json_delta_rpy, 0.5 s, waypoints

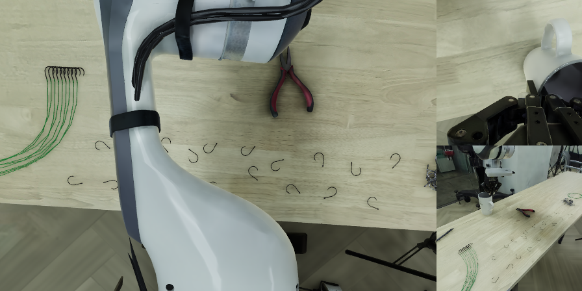R 819 4 110, 6 13 -99, 24 96 14, 6. Camera 645 -10 751, -15 2 -99, 1 -100 -2

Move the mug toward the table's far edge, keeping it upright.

{"arm": {"position": {"x": -3.9, "y": -5.0, "z": 6.9}, "rotation": {"roll": -1.8, "pitch": 1.1, "yaw": -0.7}, "grip": 0.00}}
